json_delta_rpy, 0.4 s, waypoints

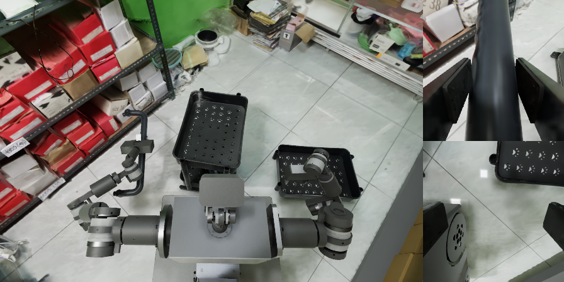R 298 -400 328, 1 2 -100, 4 -100 -2, 86. L 558 437 303, 80 6 -60, 7 -100 -1, 38. Camera -131 18 1430, 52 1 -86, 2 -100 0

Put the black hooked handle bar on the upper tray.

{"right": {"position": {"x": 0.0, "y": 0.1, "z": -0.1}}, "left": {"position": {"x": 41.5, "y": -103.7, "z": 106.7}, "rotation": {"roll": -2.1, "pitch": -1.4, "yaw": -13.9}, "grip": 0.09}}
